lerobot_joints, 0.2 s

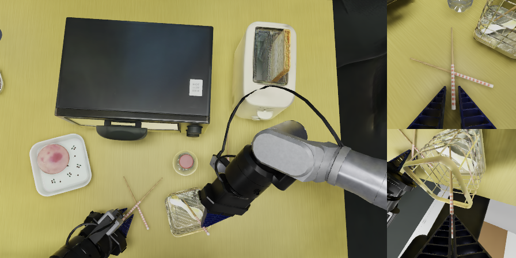R joints -72 -50 88 -90 48 -65 124, 188 -52 133, -56 47 -68, -18 -87 -46, 5. L joints -29 70 -97 -123 -41 37 -3, 196 150 11, 47 -48 -74, -68 -73 4, 23. Camera 300 3 872, 15 -4 -99, 0 -100 4
{"right_j1.pos": -72.4, "right_j2.pos": -50.4, "right_j3.pos": 88.1, "right_j4.pos": -89.6, "right_j5.pos": 48.4, "right_j6.pos": -65.4, "right_j7.pos": 124.3, "right_grip.pos": 5, "left_j1.pos": -29.0, "left_j2.pos": 70.2, "left_j3.pos": -96.9, "left_j4.pos": -122.9, "left_j5.pos": -40.9, "left_j6.pos": 36.8, "left_j7.pos": -2.8, "left_grip.pos": 22}

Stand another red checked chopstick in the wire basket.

{"right_j1.pos": -72.3, "right_j2.pos": -50.4, "right_j3.pos": 88.1, "right_j4.pos": -89.6, "right_j5.pos": 48.4, "right_j6.pos": -65.4, "right_j7.pos": 124.3, "right_grip.pos": 0, "left_j1.pos": -29.4, "left_j2.pos": 70.2, "left_j3.pos": -97.1, "left_j4.pos": -123.2, "left_j5.pos": -39.9, "left_j6.pos": 37.1, "left_j7.pos": -2.2, "left_grip.pos": 21}
